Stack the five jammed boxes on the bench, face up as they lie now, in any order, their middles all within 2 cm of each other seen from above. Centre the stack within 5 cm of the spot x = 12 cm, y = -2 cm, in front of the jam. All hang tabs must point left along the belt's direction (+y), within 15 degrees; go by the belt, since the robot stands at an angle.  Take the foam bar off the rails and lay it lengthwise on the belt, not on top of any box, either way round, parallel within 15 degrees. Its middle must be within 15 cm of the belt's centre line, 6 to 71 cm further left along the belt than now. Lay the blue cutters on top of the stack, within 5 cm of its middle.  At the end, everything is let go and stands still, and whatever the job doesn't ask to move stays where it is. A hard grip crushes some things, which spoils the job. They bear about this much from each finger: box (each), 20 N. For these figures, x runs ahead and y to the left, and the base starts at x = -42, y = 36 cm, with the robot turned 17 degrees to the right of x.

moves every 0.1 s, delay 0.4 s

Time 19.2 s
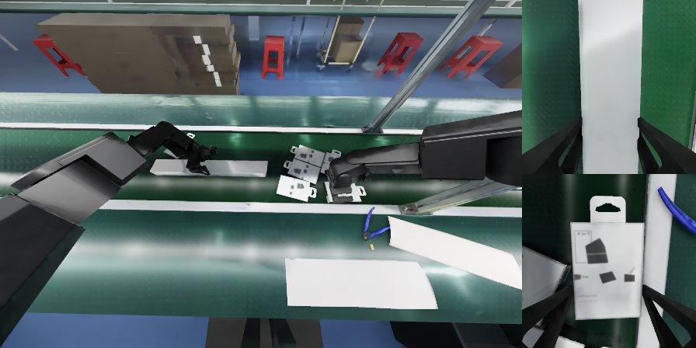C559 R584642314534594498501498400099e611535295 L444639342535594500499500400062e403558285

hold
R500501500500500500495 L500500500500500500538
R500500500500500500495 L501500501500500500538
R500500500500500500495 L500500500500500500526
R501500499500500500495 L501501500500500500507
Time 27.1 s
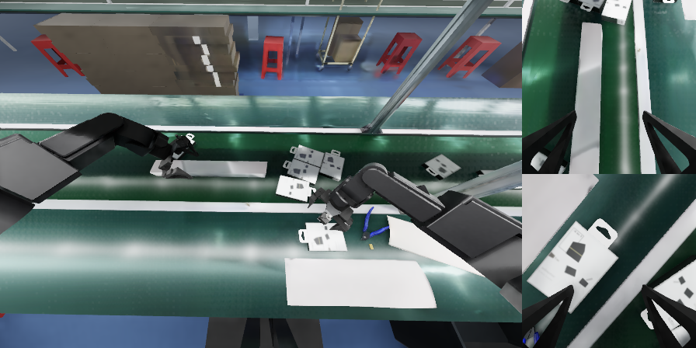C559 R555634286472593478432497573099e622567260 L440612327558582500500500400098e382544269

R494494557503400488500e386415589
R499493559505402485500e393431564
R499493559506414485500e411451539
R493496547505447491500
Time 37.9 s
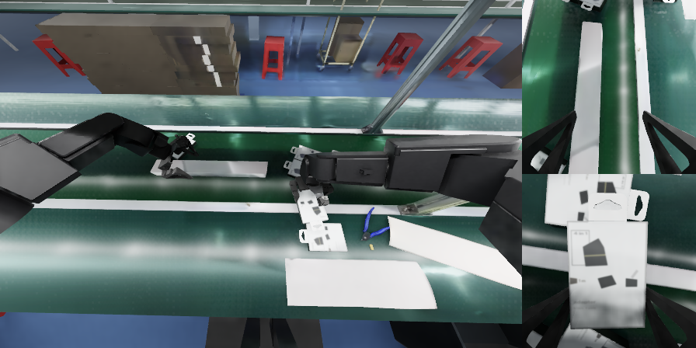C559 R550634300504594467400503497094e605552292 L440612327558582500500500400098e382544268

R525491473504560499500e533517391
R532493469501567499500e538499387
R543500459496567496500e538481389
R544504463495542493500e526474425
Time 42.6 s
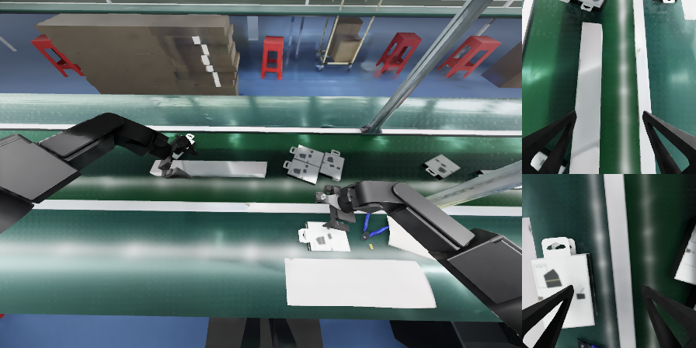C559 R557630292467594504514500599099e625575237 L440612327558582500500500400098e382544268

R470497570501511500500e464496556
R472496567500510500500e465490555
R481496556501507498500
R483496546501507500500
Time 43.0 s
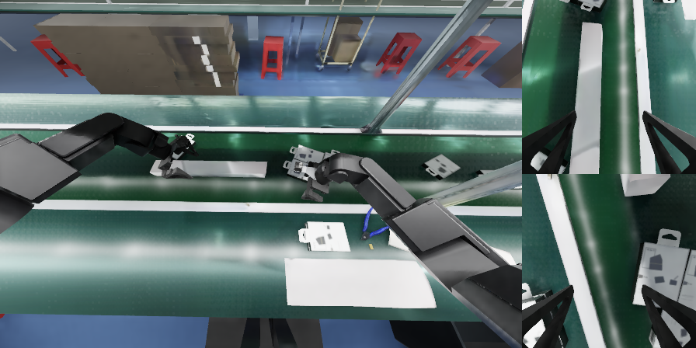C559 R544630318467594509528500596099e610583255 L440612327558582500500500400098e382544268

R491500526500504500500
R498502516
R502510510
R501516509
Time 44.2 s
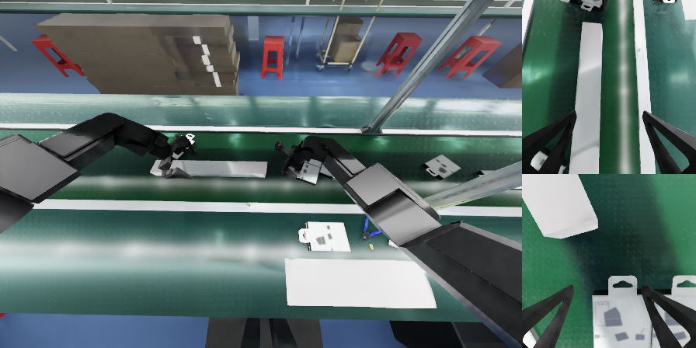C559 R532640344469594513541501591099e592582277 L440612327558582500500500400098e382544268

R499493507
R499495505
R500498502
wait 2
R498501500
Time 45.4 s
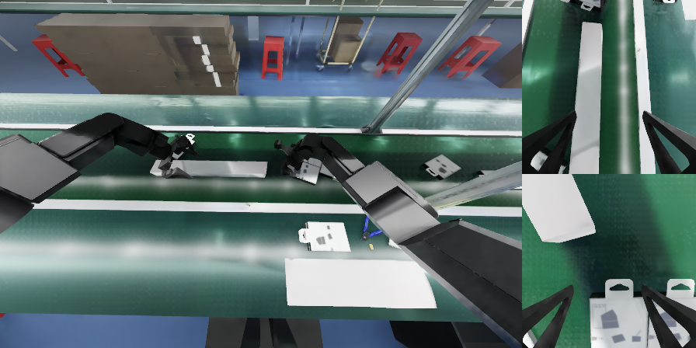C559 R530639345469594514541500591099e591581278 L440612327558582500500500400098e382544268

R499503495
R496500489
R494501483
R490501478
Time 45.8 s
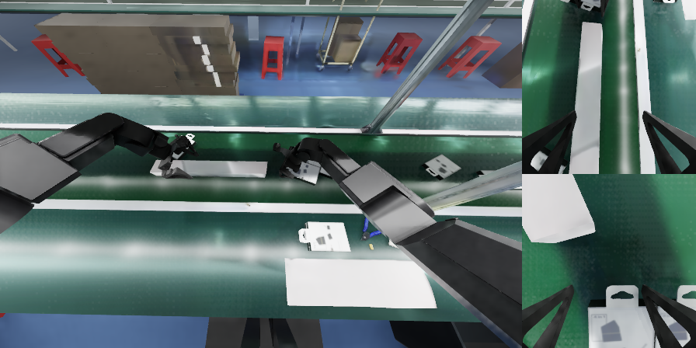C559 R530643345469594514541500591099e590582278 L440612327558582500500500400098e382544268

R492504475
R494503480
R496503483
R499498488
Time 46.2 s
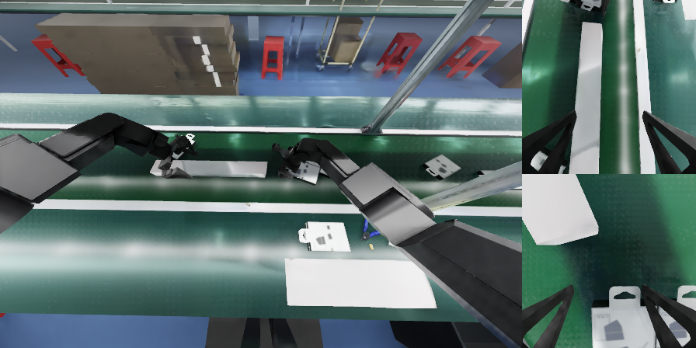C559 R528642344470594515541499591099e590583277 L440612327558582500500500400098e382544268

R500493490
R502483492499499501500
R506475495500499501500
R524477498501495501500
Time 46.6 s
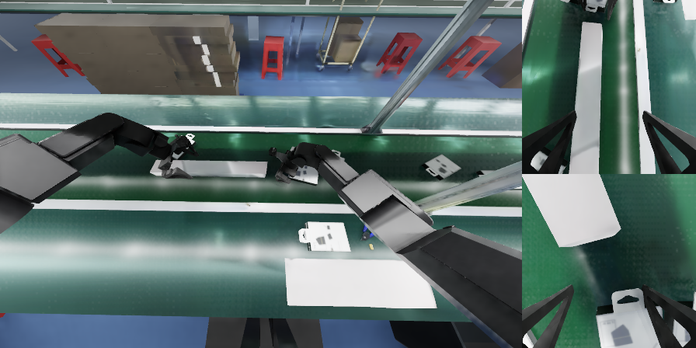C559 R526642339470594515540499592099e590585274 L440612327558582500500500400098e382544268

R538482500501491501500
R557491505501490499500
R562492509502488500500
R552499507500492498500
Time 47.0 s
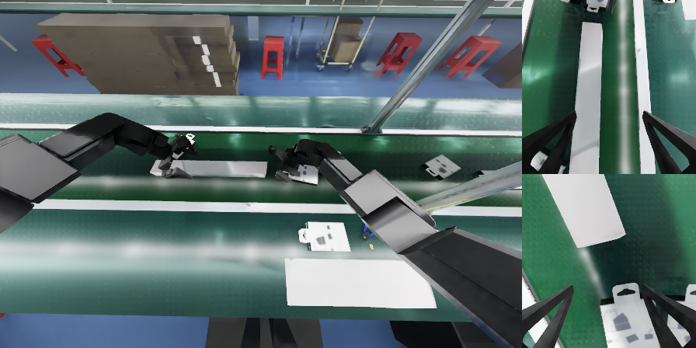C559 R525637336468594512537501593099e592584274 L440612327558582500500500400098e382544268

R541505503499497496500
R519510500
R509514500
R505512500
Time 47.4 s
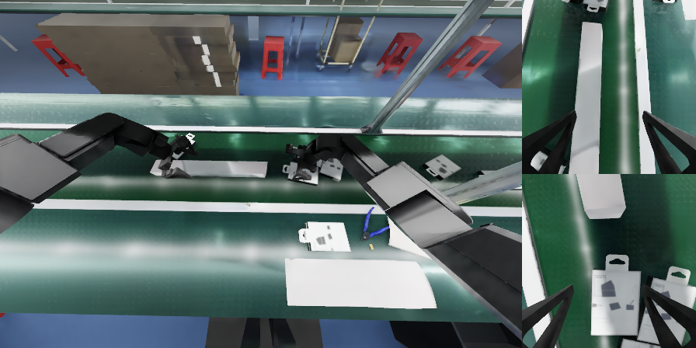C559 R542632337464593508520500598099e603577274 L440612327558582500500500400098e382544268

R503510499
R500505499
R499503498
R500501498
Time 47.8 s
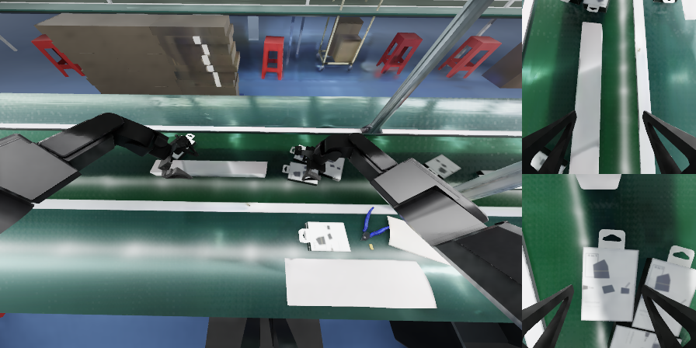C559 R550636338466594507518500598099e606574275 L440612327558582500500500400098e382544268

hold
hold
hold
hold
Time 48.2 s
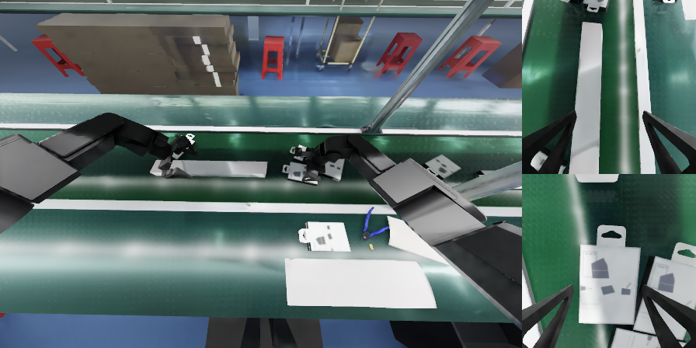C559 R550638338467594506518500598099e606574275 L440612327558582500500500400098e382544268

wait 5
R498502500
R496504501500501500500
R495505501
R495507500500502501500
R496508500
R496509499499502500500
R496508497
R496508496499502500500
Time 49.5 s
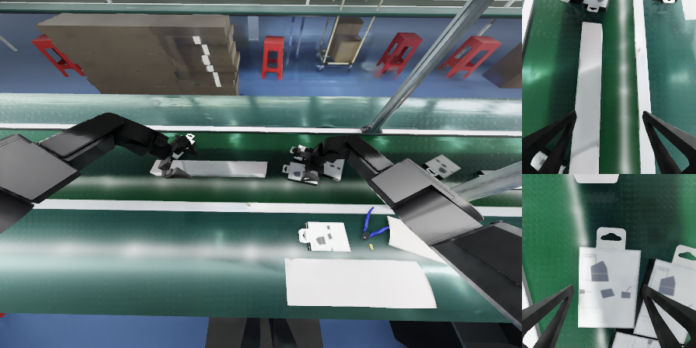C559 R549639339467594507518499598099e605575275 L440612327558582500500500400098e382544268

R497510497
R495511496
R496512495
R498512496
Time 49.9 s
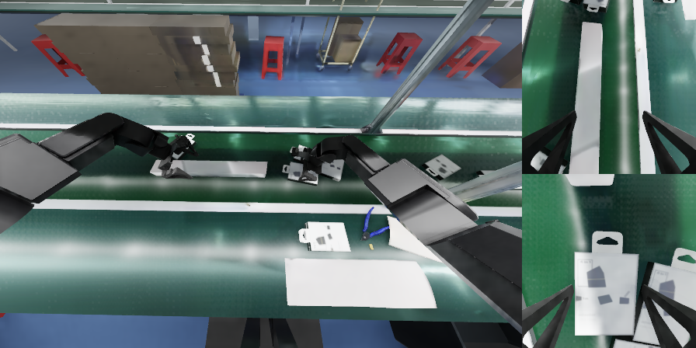C559 R548640340467594509521498598099e603575276 L440612327558582500500500400098e382544268

R500510496
R501507496
R500505496
R500505496
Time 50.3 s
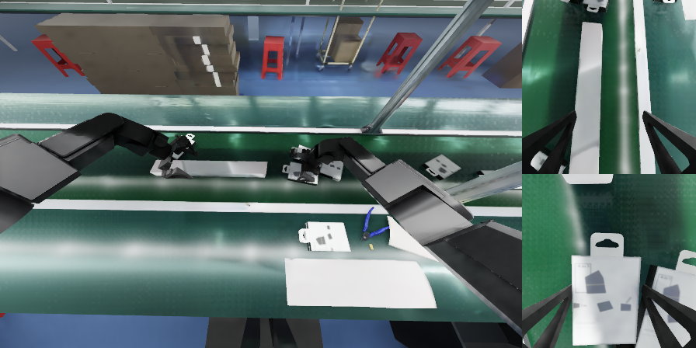C559 R547642340467594509521498598099e602576276 L440612327558582500500500400098e382544268

R500505496
R500504496
R500504496
R500502498
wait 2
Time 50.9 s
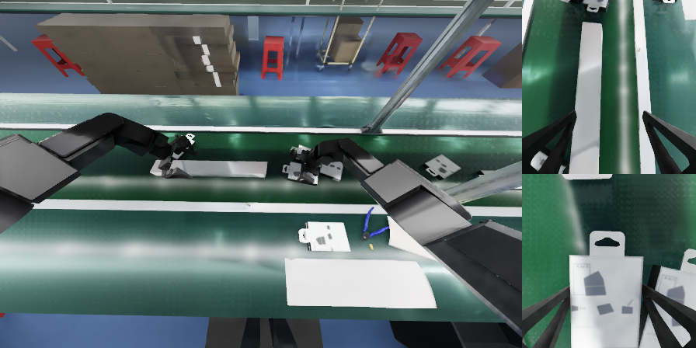C559 R547644340467594509521498598099e602576276 L440612327558582500500500400098e382544268

hold
hold
R499499500500501500495
R499499500500501500495
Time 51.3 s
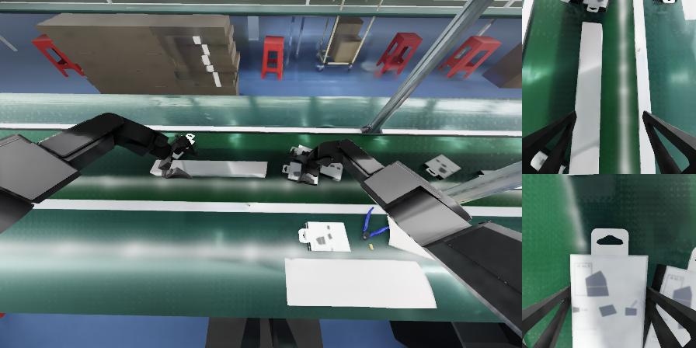C559 R547645339467594508522499598099e602577276 L440612327558582500500500400098e382544268

R499499499500500501495
R499499499500500501495
R499499500500500500495
hold
R499499500500500500508
hold
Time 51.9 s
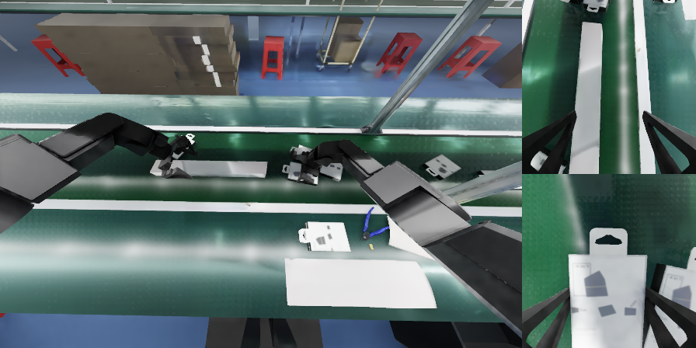C559 R547645339467594509522499597094e602577276 L440612327558582500500500400098e382544268

hold
hold
hold
R501495501
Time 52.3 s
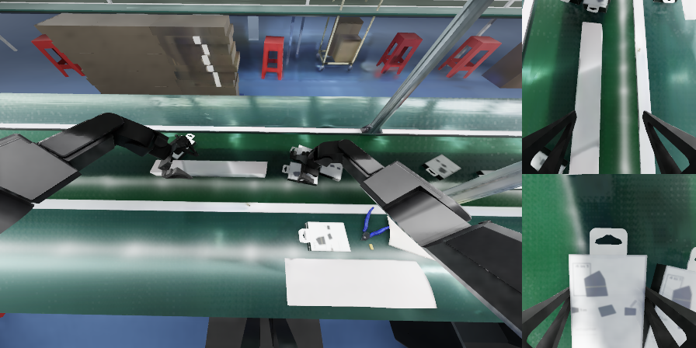C559 R547645339467594509522499597094e602577275 L440612327558582500500500400098e382544268

R501490502
R502477504
R503465508
R504458504504499501500
R511458497504499500500
R513468476504498500500
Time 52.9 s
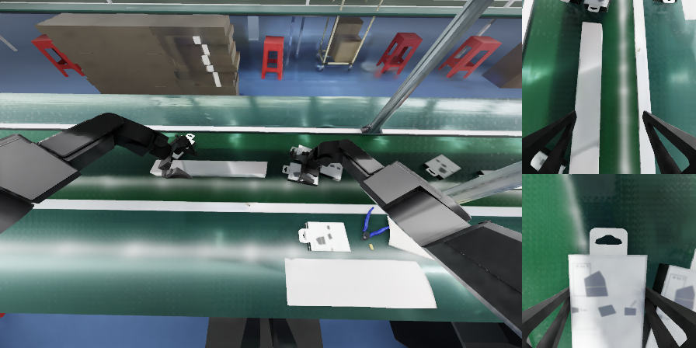C559 R546644338468594506522501597094e602577275 L440612327558582500500500400098e382544268

R511482456503496500500
R511493435501493500500
R512492430502493500500
R513489430503493500500
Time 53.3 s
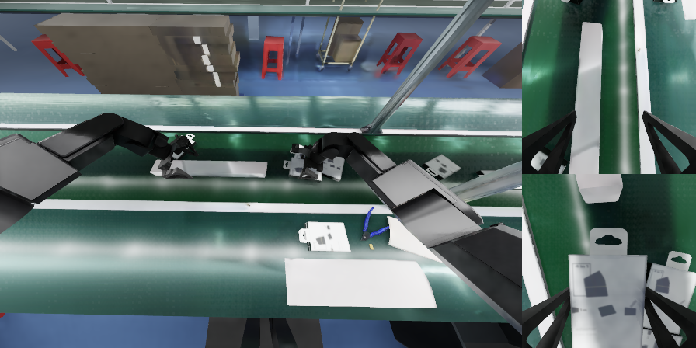C559 R546631336467594506521501598094e607576272 L440612327558582500500500400098e382544268

R512490429503492500500
R511491430503492500500
R511491430503493500500
R510491439503494500500
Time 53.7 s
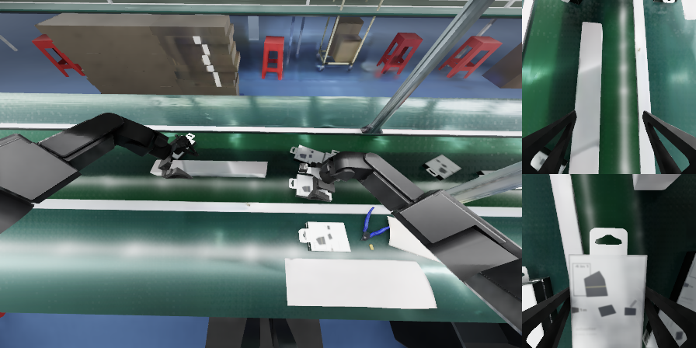C559 R550630310466594503514502599094e618577254 L440612327558582500500500400098e382544268

R508491449503494500500
R506492472503496500500
R505494485
R504502500503499499500
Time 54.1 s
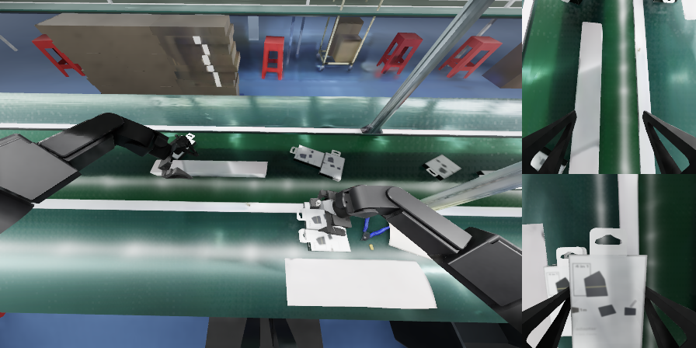C559 R554630281466594500506502600094e628573235 L440612327558582500500500400098e382544268

R505509502
R504510503
R505511502
R502507502
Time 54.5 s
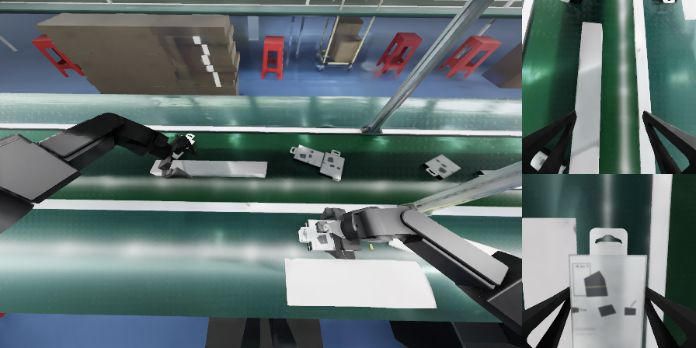C559 R555630269465594500502501600094e631569225 L440612327558582500500500400098e382544268

R502504503
R503502503
R503501503
R503501503
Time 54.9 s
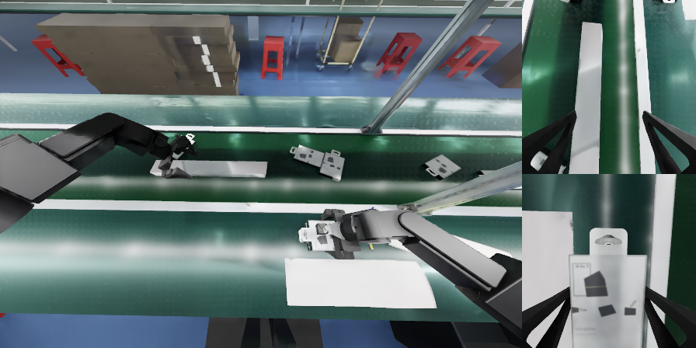C559 R556632269466594501501499600094e631569224 L440612327558582500500500400098e382544268

R503501503
R502501502
R502500502
R501499502
R501499502
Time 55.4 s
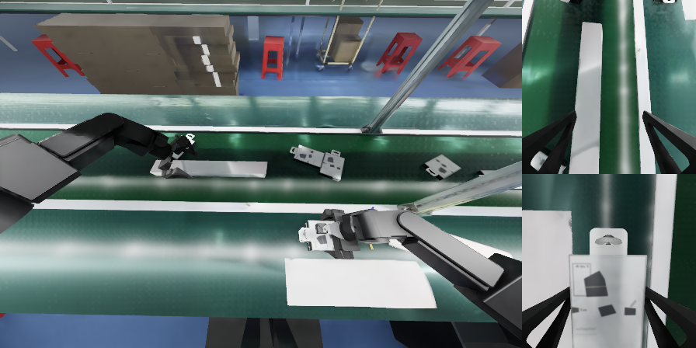C559 R556633269466594501501499600094e631570224 L440612327558582500500500400098e382544268

R501499502
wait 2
R501501500
R501503500
R502503500500500500514
R501501500500500500506
hold
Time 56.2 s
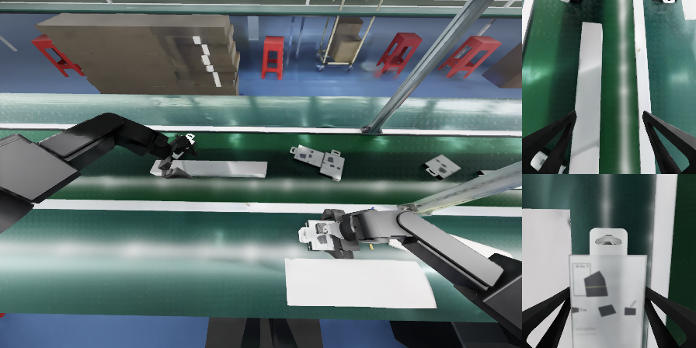C559 R556633270466594501501499600094e631570224 L440612327558582500500500400098e382544268

hold
hold
hold
R501498502
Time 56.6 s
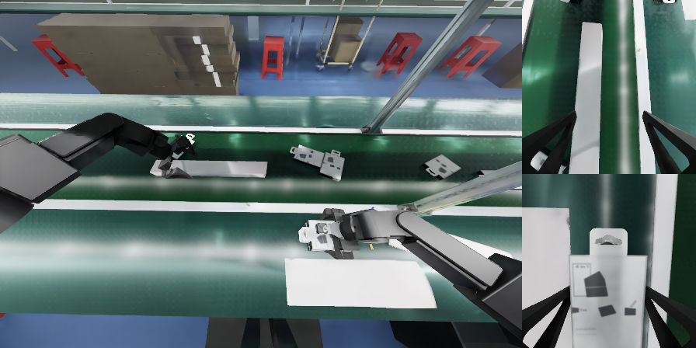C559 R556634270466594501501499600099e631570224 L440612327558582500500500400098e382544268

R501496504
R501490506
R500485509
R500480511
R501477510
R499477518502501501500
R499480528503502501500
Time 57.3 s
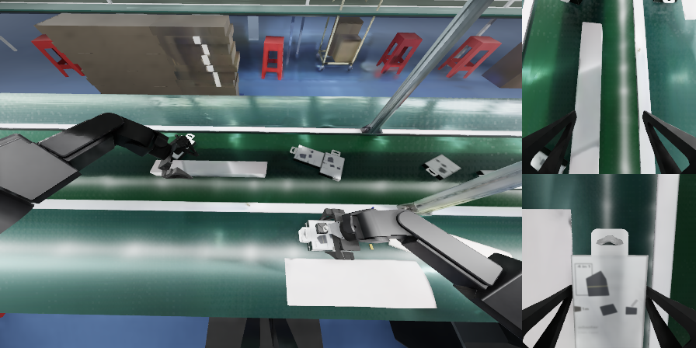C559 R556633270466594500502501600099e631570225 L440612327558582500500500400098e382544268

R500487547503504500500
R501493558501507500500
R501498572501509501500
R500501572500509501500
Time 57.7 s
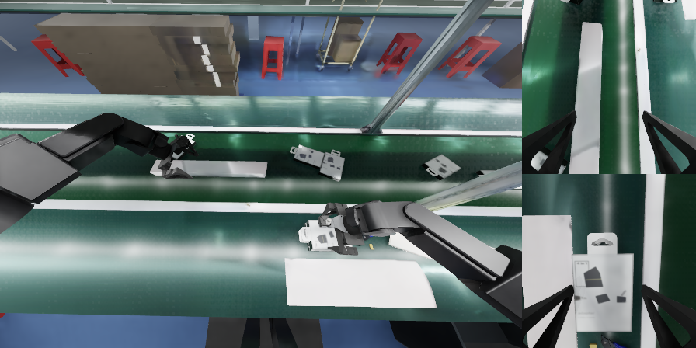C559 R557627274466594499503502600099e632568229 L440612327558582500500500400098e382544268

R502501574500510500500
R502500574500510500500
R502500574499510501500
R501500574499510501500
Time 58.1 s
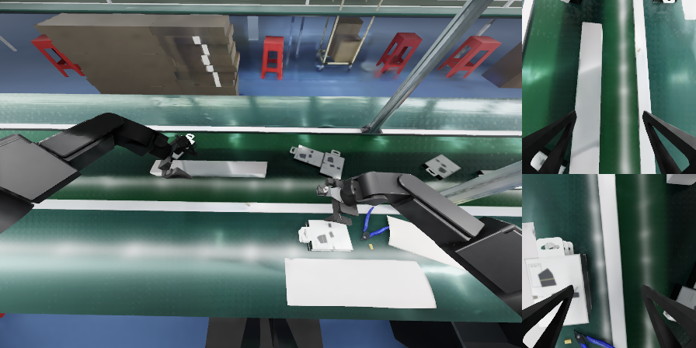C559 R558624296466594505512499599099e628570241 L440612327558582500500500400098e382544268

R502500574499511501500
R502501574499510500500
R503501568499509500500
R502500563499509500500
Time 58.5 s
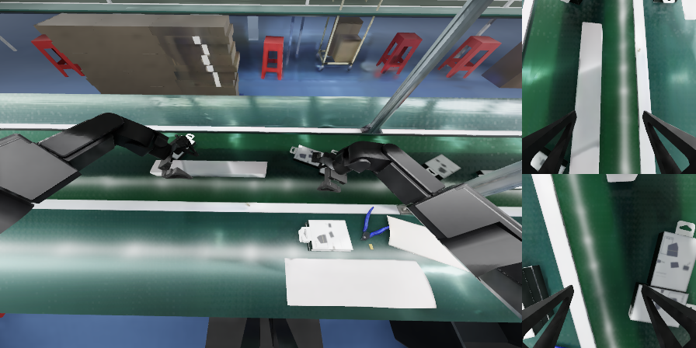C559 R560624324467594510525499597099e620572259 L440612327558582500500500400098e382544268

R503501544498507500500
R501502530498505500500
R502511514
R499517505
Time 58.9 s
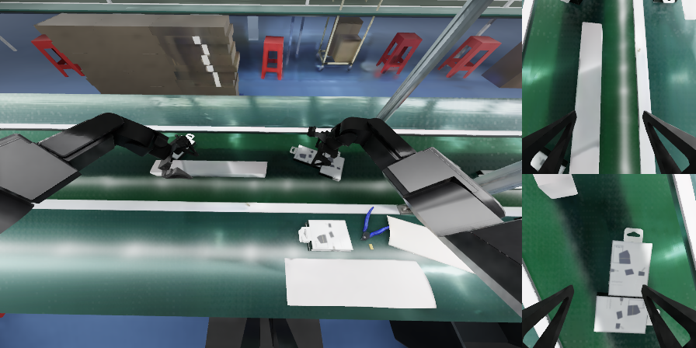C559 R561624352468594514536498593099e609568278 L440612327558582500500500400098e382544268

R498526500
R496530501
R496524501
R497513502
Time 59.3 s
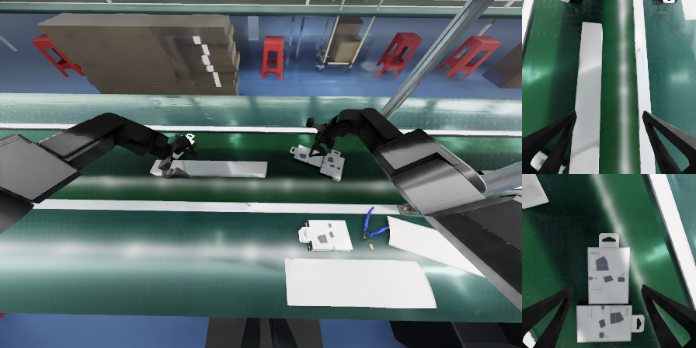C559 R562627362469594515541499591099e602564287 L440612327558582500500500400098e382544268

R499502505
R498497505
R496494505
R495494505
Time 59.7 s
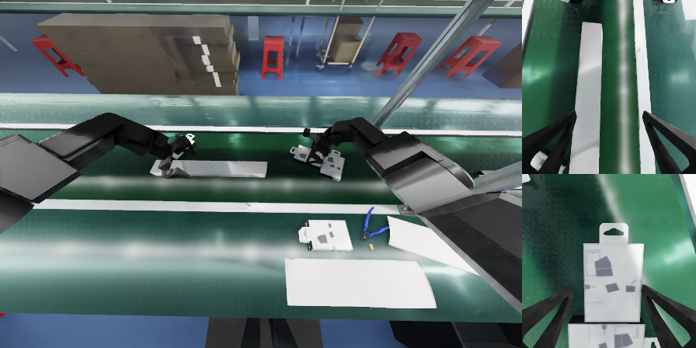C559 R561638361468594514541501591099e599564289 L440612327558582500500500400098e382544268

R495494505
R495494505
R496495504
R498498502
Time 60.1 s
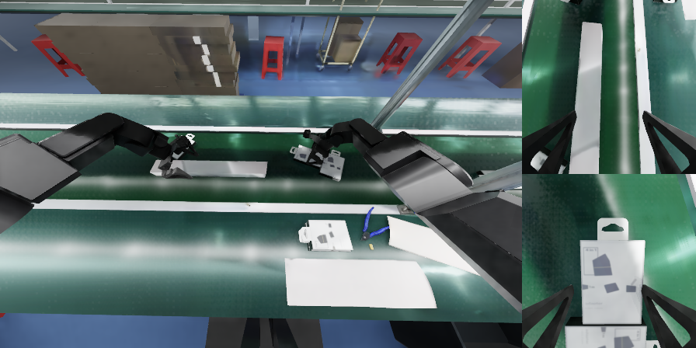C559 R562640361469594513541501591099e598564290 L440612327558582500500500400098e382544268

hold
hold
hold
hold
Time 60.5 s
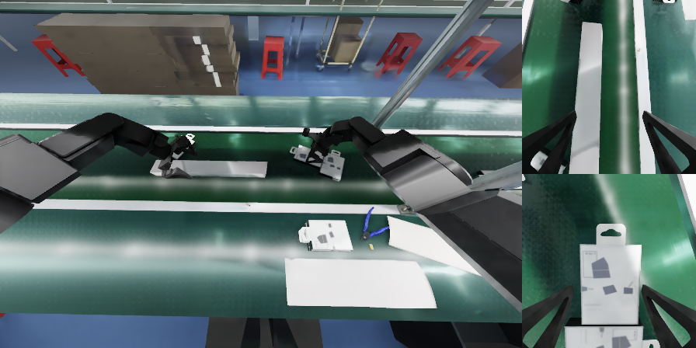C559 R561638362469594514541500591099e598564290 L440612327558582500500500400098e382544268

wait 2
R500500501
R500500502
R501502503
R501505503
R501505500
R501506499
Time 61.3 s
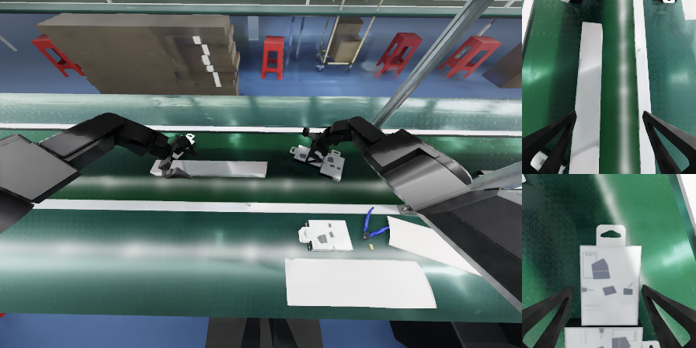C559 R561638362469594514541500591099e597563291 L440612327558582500500500400098e382544268

R501507499
R502506498
R501505499
R501507500
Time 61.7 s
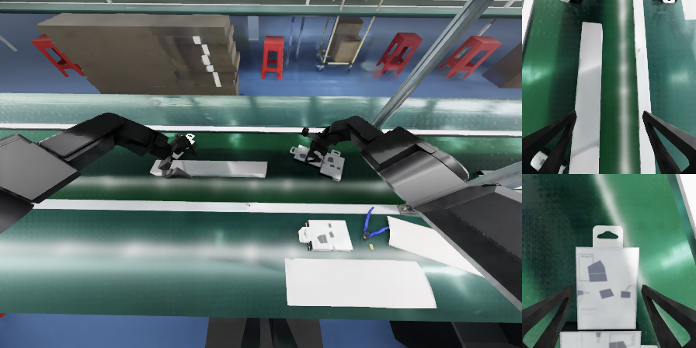C559 R561639363468594515541500591099e596562293 L440612327558582500500500400098e382544268

R501506499
R501505499
R501506500
R502505499
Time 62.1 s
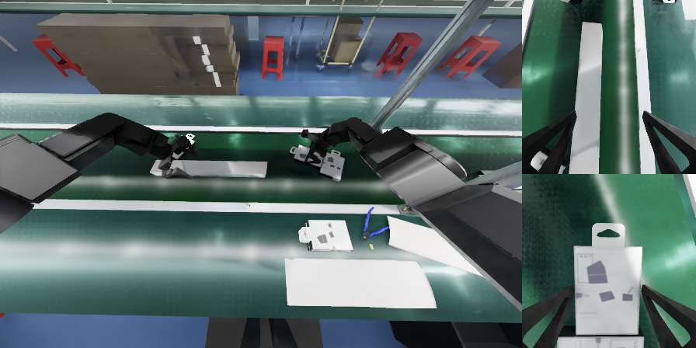C559 R561642363468594514541500591099e595562293 L440612327558582500500500400098e382544268

R501502499
hold
hold
R501500500500501500495
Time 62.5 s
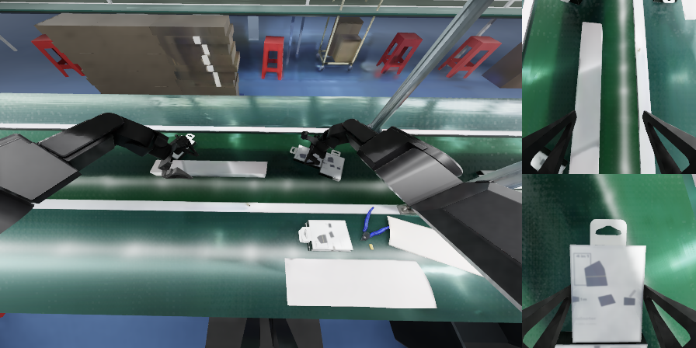C559 R561644363468594514541500591099e593562294 L440612327558582500500500400098e382544268

R501500500500501500495
R501500499500500500495
R500500499500500500495
R500500499500500500495
hold
